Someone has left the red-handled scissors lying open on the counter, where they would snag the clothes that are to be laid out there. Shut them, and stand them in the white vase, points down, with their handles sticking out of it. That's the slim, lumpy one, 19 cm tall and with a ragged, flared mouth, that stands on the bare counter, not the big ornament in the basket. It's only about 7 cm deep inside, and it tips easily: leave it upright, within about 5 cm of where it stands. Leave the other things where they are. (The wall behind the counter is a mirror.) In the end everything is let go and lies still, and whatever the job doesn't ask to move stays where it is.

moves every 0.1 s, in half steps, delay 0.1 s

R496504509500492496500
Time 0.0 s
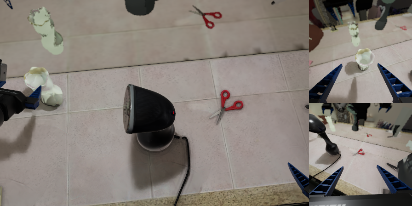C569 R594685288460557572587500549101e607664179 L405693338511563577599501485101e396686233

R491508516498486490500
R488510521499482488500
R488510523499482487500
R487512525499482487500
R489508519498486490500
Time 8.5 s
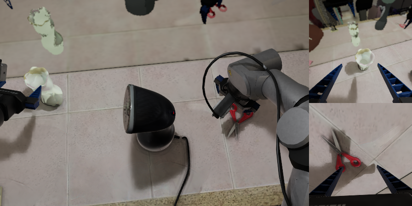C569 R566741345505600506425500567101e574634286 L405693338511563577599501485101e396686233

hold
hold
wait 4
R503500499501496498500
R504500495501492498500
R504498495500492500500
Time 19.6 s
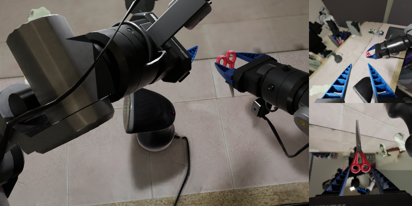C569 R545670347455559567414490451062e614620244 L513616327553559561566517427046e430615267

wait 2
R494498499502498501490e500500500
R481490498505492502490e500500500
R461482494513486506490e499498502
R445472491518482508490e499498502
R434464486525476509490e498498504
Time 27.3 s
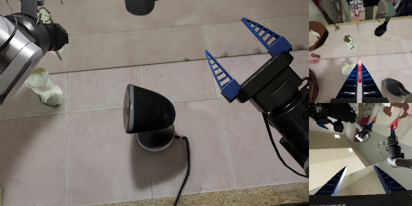C569 R531614327434475571425528440083e622635229 L420661352483581556598506521008e407618258

L436522482496482500493e484504486
L493504497
hold
hold
L504500502
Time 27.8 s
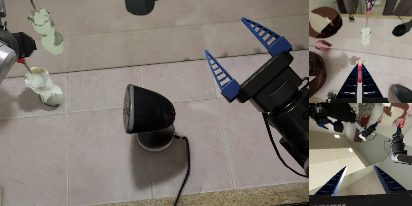C569 R531614327434475571425528440083e622635229 L412664349478582553596507528008e402619254

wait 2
L503526499
L503552497
L498566495
L497560497
L497538497
L498530499e499498497
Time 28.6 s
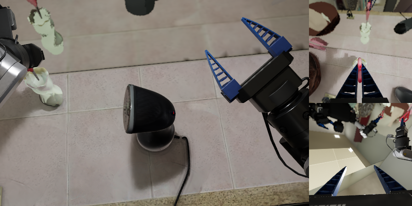C569 R531614327434475571425528440083e622635229 L413677349479582553596507528008e400622254

L499528502e500498500
L498528499
L498522499
L496518498
L498514499
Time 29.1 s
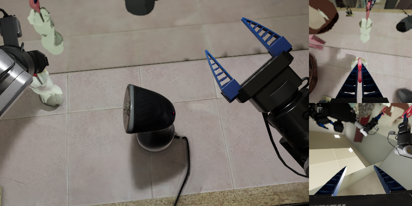C569 R531614327434475571425528440083e622635229 L413684349479582553596507528008e400623254

L497514501
L497514501
L500514500
L500512500
L500508500
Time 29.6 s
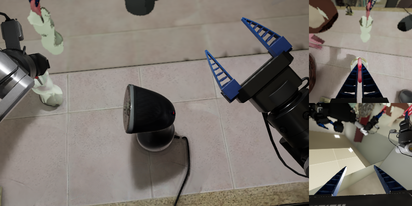C569 R531614327434475571425528440083e622635229 L413686349479582553596507528008e399624254

hold
hold
hold
L500500500500500500540
L500500500500500500540
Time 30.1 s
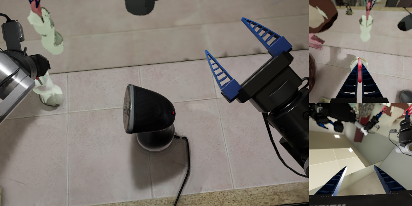C569 R531614327434475571425528440083e622635229 L412687349479582553596507528017e399625254

L500500500500500500540
L500500500500500500540
L500500500500500500540
L500500500500500500532
L500500500500500500516
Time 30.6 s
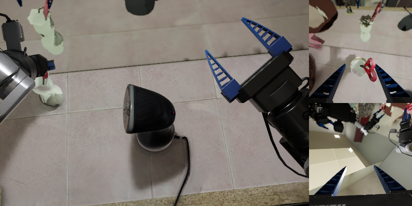C569 R531614327434475571425528440083e622635229 L412687349479582553596507528095e399625254

L500500500500500500505
hold
hold
hold
L503486493
L507472484
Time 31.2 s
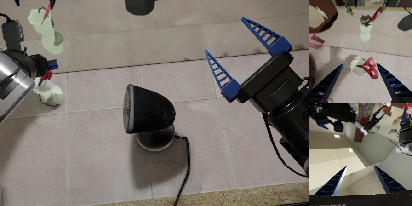C569 R531614327434475571425528440083e622635229 L413687348478582553596507528097e399623253

L513450471
L518436464
L520430461
L520430461
L512458477
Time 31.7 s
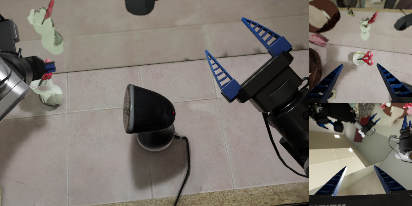C569 R531614327434475571425528440083e622635229 L416672339478582553596507528097e397619249

L506482496
hold
hold
hold
hold
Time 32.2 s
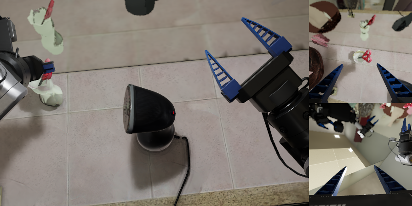C569 R531614327434475571425528440083e622635229 L417671338479582553596507528097e397617247

hold
hold
hold
hold
hold
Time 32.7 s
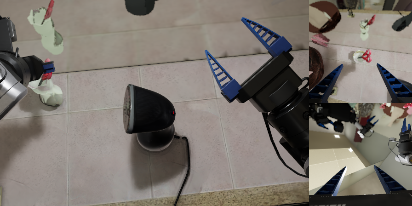C569 R531614327434475571425528440083e622635229 L417670338479582553596507528097e397617247

hold
hold
hold
hold
hold
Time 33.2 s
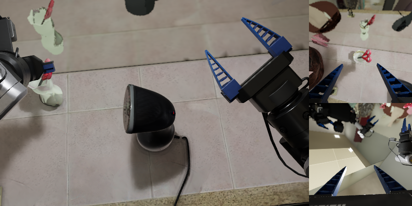C569 R531614327434475571425528440083e622635229 L417670338479582553596507528097e397617247

done
